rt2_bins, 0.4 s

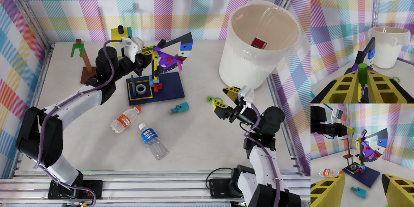R 268 -232 243, 69 72 3, 72 -69 -1, 58. L 428 18 302, 66 -75 -7, -75 -66 1, 12. Camera -166 -6 948, 50 1 -87, -1 -100 -1

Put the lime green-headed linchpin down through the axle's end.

0 128 128 128 128 128 128 94 134 118 117 118 120 122 255
